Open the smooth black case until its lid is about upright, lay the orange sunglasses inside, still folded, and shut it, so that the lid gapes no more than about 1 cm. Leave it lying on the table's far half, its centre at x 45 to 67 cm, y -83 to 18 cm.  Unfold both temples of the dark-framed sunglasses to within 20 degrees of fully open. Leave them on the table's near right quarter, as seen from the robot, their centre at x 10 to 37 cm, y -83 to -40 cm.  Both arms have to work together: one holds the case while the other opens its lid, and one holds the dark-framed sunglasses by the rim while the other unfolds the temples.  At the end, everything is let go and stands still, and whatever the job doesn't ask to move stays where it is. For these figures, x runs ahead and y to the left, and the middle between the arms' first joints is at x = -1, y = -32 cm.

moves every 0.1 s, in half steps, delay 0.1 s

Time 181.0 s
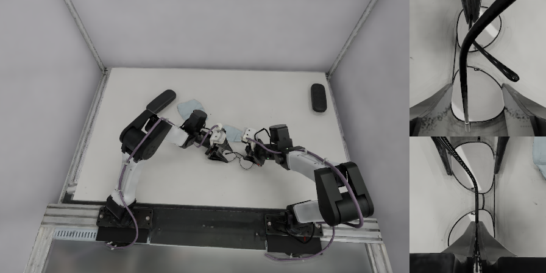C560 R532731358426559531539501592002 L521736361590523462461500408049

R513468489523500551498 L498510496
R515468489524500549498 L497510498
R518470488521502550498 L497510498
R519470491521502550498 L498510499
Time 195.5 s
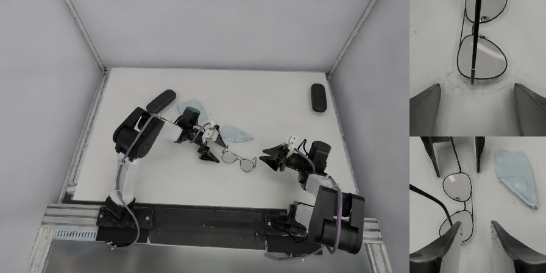C560 R548715354414513549550500587029 L512736364589525463462499408074

L478458504
L484456506
L487454508
L490452510502502494500
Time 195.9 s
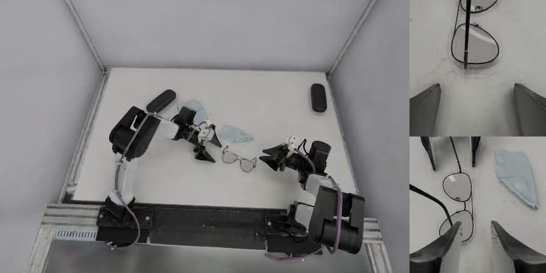C560 R548715354414513549550500587029 L508736364589526462462497408074

L495452511503502492500
L499452512505502494500
L505452511506502492500
L507452510506502492500
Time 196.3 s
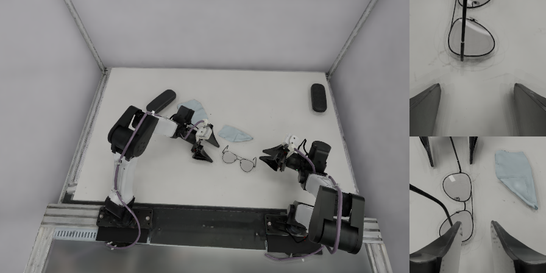C560 R548715354414513549550500587029 L506736364589526462462494408074

L509452511507502490500
L509452511507502490500
L509456511509502491500
L511456513510502490500
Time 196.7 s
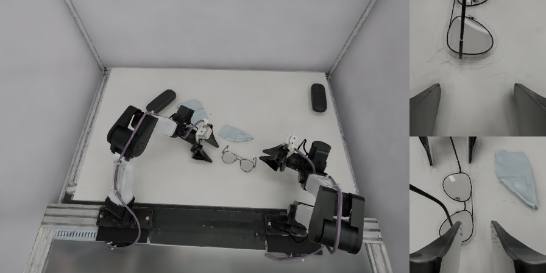C560 R548715354414513549550500587029 L505735364588527462463492408074

L513458512511504488500
L515462513512504487500
L515468511509504487500
L511478505508504489500
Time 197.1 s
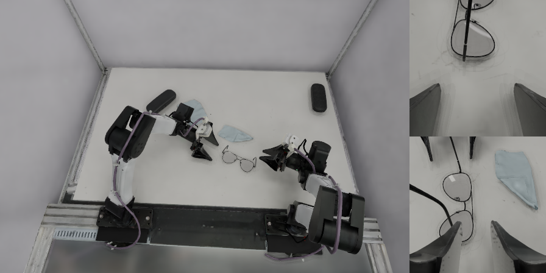C560 R548715354414513549550500587029 L506733365589527463463493407074

L507486500504504491500
L507492497503504492500
L505494496501504496500
L502496497
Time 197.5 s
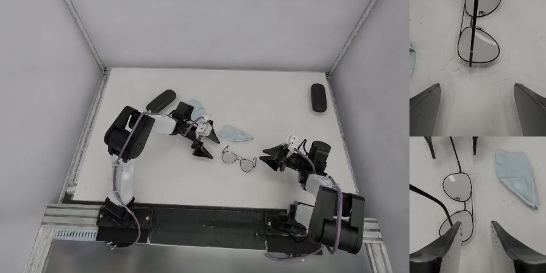C560 R548715354414513549550500587029 L506731366589526463463497407074

L501500496
L501502496
L499504494
L498504496
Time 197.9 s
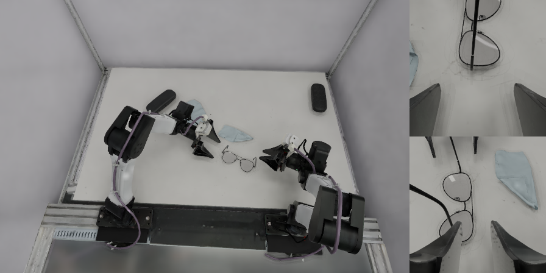C560 R548715354414513549550500587029 L507730366589524462462498408074

L498504496
L500504497
hold
hold
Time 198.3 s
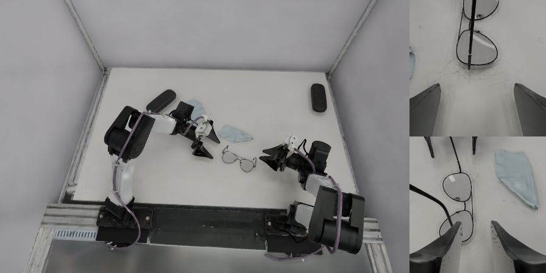C560 R548715354414513549550500587029 L506730366589525462462497408074

hold
hold
hold
hold
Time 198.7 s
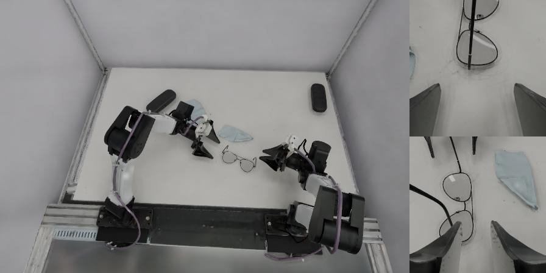C560 R548715354414513549550500587029 L506730366589525462461497408074

hold
hold
hold
hold
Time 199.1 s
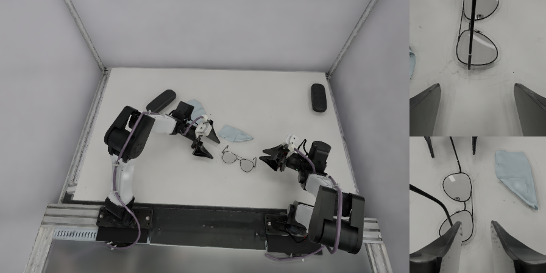C560 R548715354414513549550500587029 L506730366589525462461497408074

hold
hold
hold
hold
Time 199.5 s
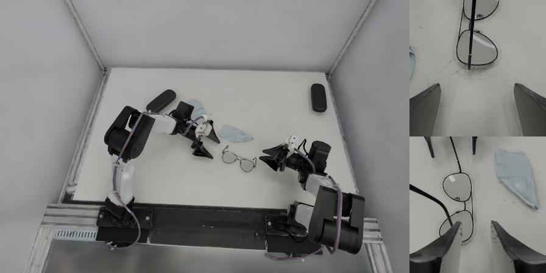C560 R548715354414513549550500587029 L506730366589525462461497408074

done
